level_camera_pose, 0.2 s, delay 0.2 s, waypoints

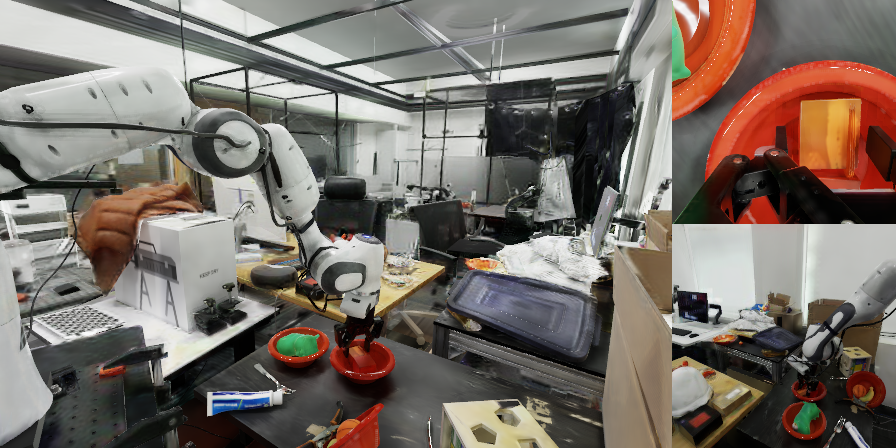R 56 528 823, -7 98 17, 92 0 39, 60. Camera 577, 0 20 98, 100 0 0
R514632456493598517592500539060

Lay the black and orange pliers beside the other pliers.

R514624453492598516588499548060
